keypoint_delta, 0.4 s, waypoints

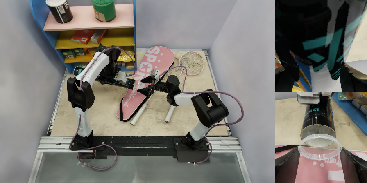R 15 783 479, -96 1 26, 26 0 96, 66. L -205 799 536, -9 100 1, -27 -2 -96, 66. Camera 954, 0 87 49, 100 0 0

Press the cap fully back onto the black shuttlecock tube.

R498503501511500537490501460 L500500501511500537489500459
